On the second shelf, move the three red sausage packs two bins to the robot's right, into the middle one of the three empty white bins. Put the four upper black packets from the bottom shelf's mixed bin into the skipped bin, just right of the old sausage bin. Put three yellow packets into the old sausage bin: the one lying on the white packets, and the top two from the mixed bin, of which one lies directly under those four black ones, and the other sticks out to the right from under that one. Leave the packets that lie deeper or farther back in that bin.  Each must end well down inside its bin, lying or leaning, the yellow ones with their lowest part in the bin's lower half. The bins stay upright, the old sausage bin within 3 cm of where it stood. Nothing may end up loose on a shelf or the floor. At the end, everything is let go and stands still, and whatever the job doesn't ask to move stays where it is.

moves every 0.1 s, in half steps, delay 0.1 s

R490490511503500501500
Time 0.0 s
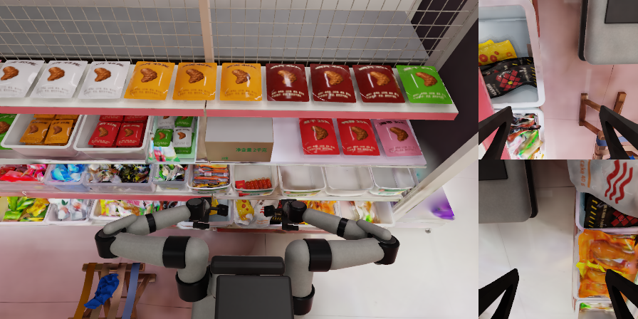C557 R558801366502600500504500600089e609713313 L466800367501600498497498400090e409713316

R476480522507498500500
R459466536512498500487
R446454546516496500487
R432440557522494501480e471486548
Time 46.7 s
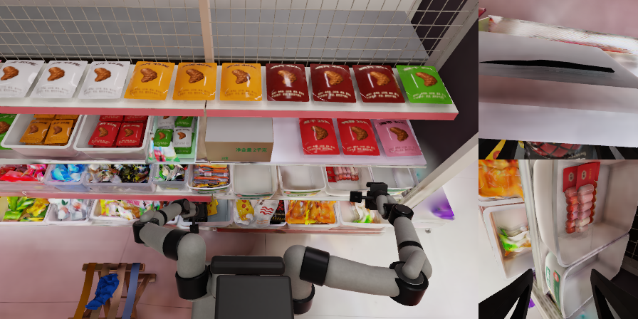C557 R639769386502579562502438579059e608691284 L450857396504597524401506492067e424742335

L500500500500500500490
L496500500500500500495
L498500501500500500495
L501494506508500505495
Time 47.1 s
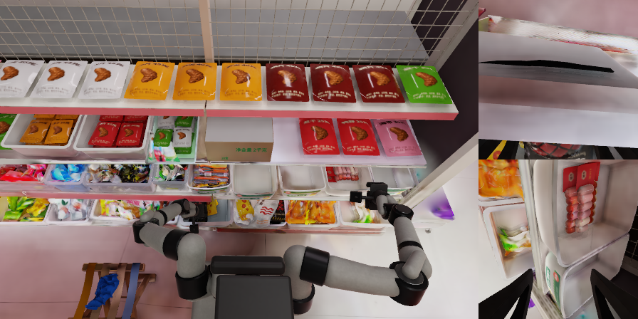C557 R639769386502579562502438579059e608691284 L450857396504597524401506492066e424742335

L503490512513500511505
L504488514518500510500
L507486512519502508500
L506482513519504505500
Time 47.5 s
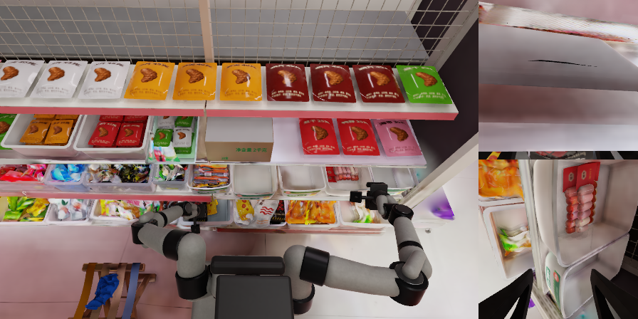C557 R639769386502579562502438579059e608691284 L450855398499594533400501492066e423741333

L506482510518506503500
L503476510520506502500
L502472508522506501500
L499468503519506500500
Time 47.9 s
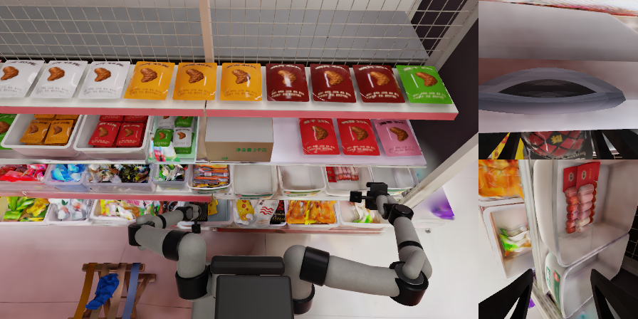C557 R639769386502579562502438579059e608691284 L452851401499589546400500496066e421739331

L498466501517506501500
L499462498514506501500
L502460496510506501500
L498460492505504501500
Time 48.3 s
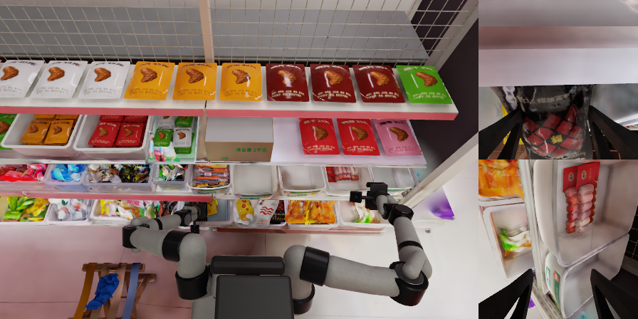C557 R639769386502579562502438579059e608691284 L452845401501583556400500500066e418736328

L497460490
L497464488500500500500
L499468487495500499500
L500474484488500500500
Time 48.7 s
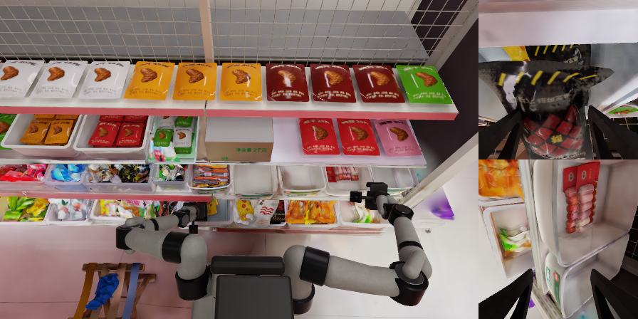C557 R639769386502579562502438579059e608691284 L452838399501582557400500503066e415730326

L501478483484500500500
L505484481481498500500
L505488481481498500500
L506490475478500499500
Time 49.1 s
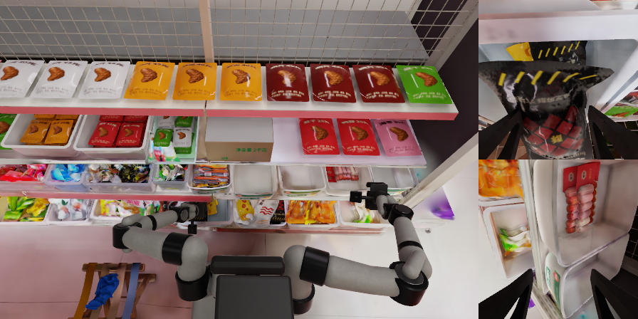C557 R639769386502579562502438579059e608691284 L452835395501588547400499503066e415725325

L507488473478500499500
L516488469478498499500
L524492462478498499500
L533494454478500499500
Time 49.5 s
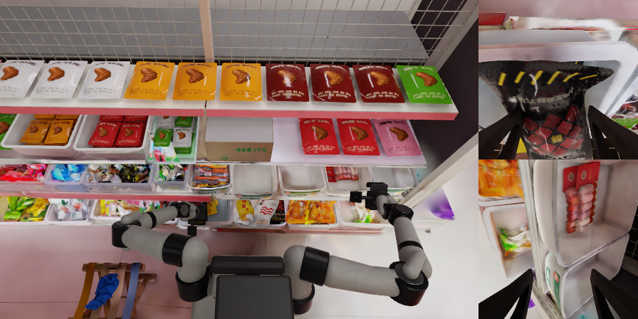C557 R639769386502579562502438579059e608691284 L453834388500595532400499502066e415722326

L541496447478500499500
L557506447486500499500
L562518448491500501500
L579512438494500501500
